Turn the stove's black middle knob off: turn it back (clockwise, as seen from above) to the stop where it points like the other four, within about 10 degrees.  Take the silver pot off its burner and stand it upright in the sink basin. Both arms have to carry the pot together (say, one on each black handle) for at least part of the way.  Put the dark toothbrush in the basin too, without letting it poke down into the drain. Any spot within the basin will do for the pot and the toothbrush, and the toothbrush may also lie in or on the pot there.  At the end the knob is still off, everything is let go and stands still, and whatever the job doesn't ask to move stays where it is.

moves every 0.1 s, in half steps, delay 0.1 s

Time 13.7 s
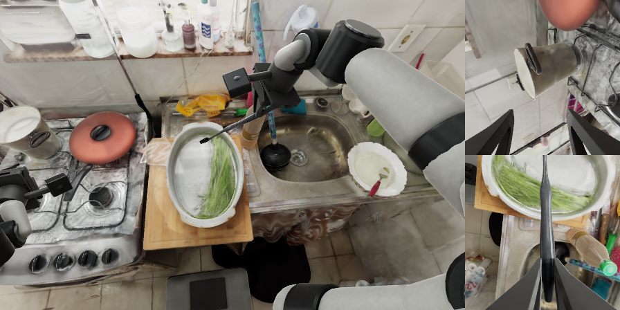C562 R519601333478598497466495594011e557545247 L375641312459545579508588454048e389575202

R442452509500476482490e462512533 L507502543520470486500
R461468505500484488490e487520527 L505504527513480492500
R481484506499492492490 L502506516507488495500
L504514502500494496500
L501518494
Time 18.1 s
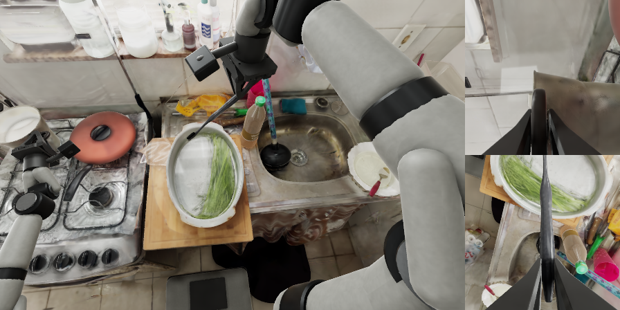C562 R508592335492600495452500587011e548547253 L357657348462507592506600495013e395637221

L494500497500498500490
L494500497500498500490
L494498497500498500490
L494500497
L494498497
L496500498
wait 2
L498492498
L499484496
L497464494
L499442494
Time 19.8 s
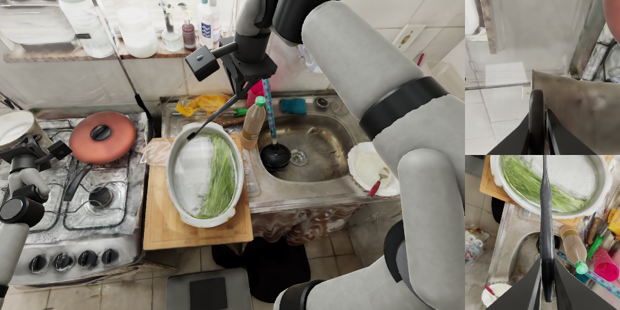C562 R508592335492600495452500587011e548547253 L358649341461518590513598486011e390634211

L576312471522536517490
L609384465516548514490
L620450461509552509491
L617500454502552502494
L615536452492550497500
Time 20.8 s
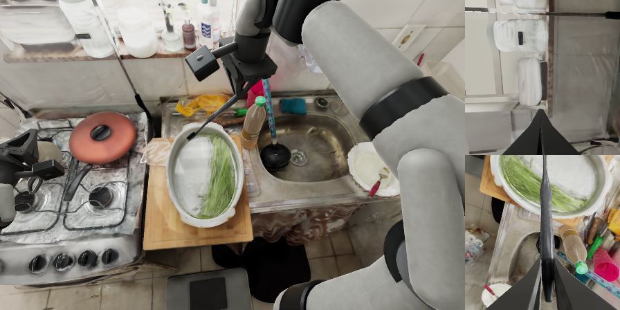C562 R508592335492600495452500587011e548547253 L389619327510505599501600495000e388633193

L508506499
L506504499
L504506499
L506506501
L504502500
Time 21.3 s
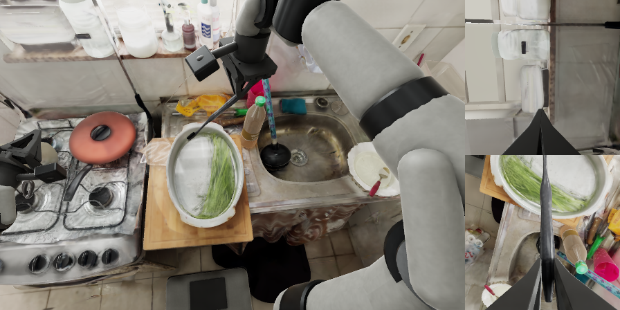C562 R508592335492600495452500587011e548547253 L391619326512504599501600495000e389633192

L504502500
hold
hold
hold
hold
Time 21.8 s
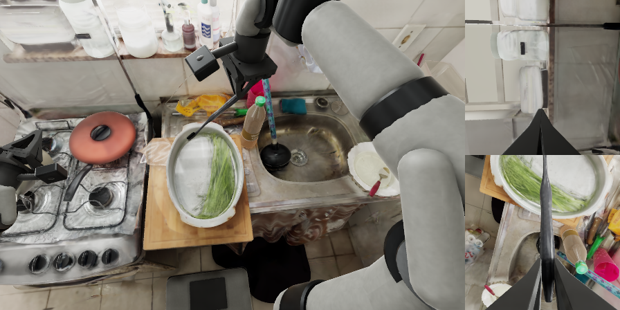C562 R508592335492600495452500587011e548547253 L391619326513505599501600495000e389633192

hold
hold
L495502495499498492540
L489504491498496486540
L476506479494490471540
L466514469489484458521
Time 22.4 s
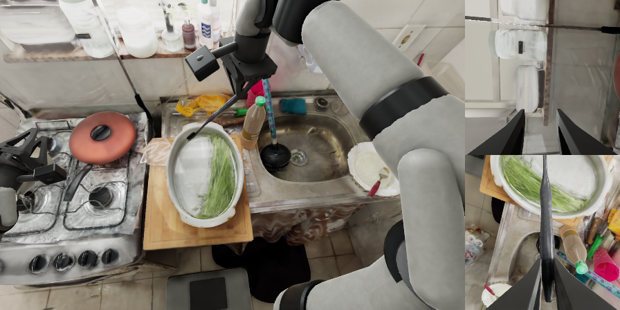C562 R508592335492600495452500587011e548547253 L391620325512506599509599493035e391636191

L454516462487480446508
L449524457486478438500
L445520455486478436500
L449522453486478436500
L449520455486478438500
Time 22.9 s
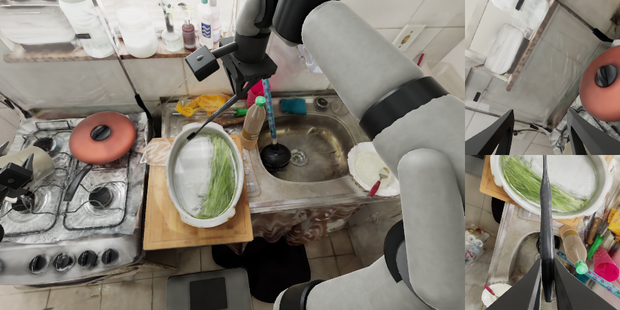C562 R508592335492600495452500587011e548547253 L379625316500516599558580487048e399647186

L451522456486478438500
L449520459486476438500
L450514464488478438500
L450516467490480438500e501504526
L443520469488478438500e494498533
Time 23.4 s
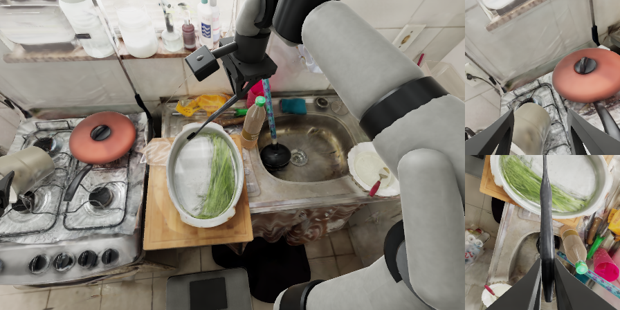C562 R508592335492600495452500587011e548547253 L367632305495532595594534493048e405653189

L443526475485476440500
L444522479487476440500
L443528485488478438500
L441532489488478438500
L444532493487478440500
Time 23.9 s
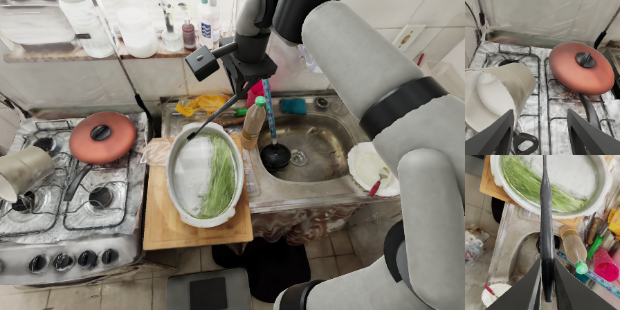C562 R508592335492600495452500587011e548547253 L353641299499546589597479513048e403651200

L450534498487480442500
L458524499490482452500
L466518500493486461500
L478510501495492473500
L484508498496494483500
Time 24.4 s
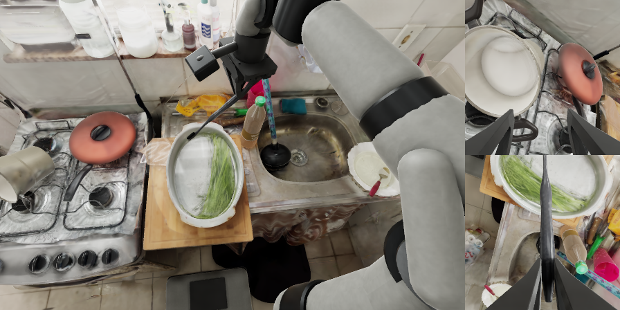C562 R508592335492600495452500587011e548547253 L342650298508552585575441529048e399644214

L492498497497498494500
L496496498
hold
hold
hold
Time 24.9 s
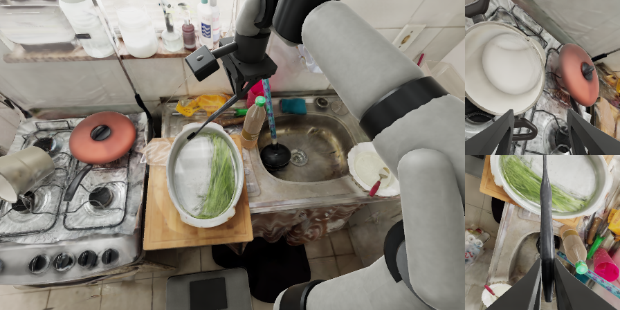C562 R508592335492600495452500587011e548547253 L341650298509553584572438531048e398642216

L501506510
L503512521
L506528545
L510540564500498498500
L515546572
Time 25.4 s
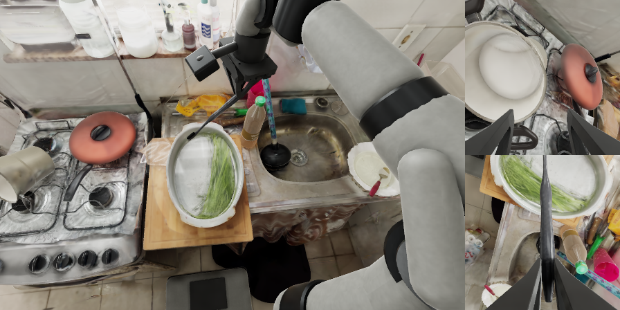C562 R508592335492600495452500587011e548547253 L342655304509554583572438532048e398642219

L509540572
L506534563e499484526
L505530555e495482522
L499522540
L496512534
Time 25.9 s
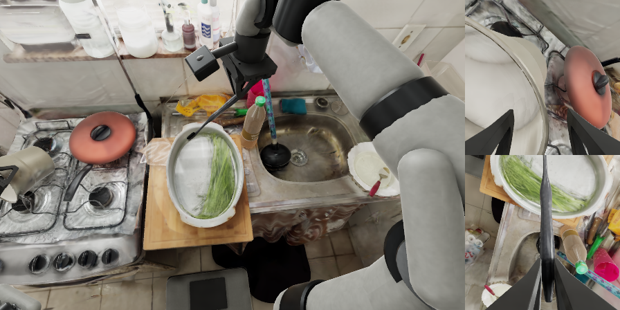C562 R508592335492600495452500587011e548547253 L345665319511554584571437532048e400641226

L499506524
L500504516
L499504506
L500500504
hold
